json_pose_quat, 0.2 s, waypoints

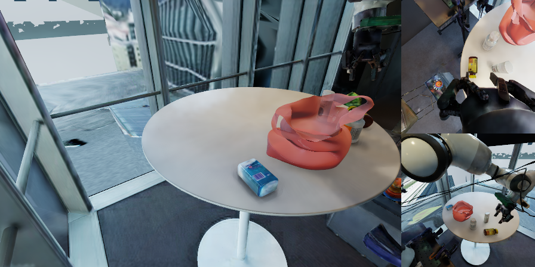R 563 -310 158, -31 26 -92, 66 75 -1, 66. Camera 266 549 375, 75 -43 -51, -53 -85 -5
{"arm": {"position": [0.563, -0.310, 0.158], "rotation": [0.195, -0.348, -0.914, -0.067], "gripper": 0.066}}

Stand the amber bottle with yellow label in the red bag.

{"arm": {"position": [0.570, -0.330, 0.112], "rotation": [0.216, -0.354, -0.905, -0.091]}}
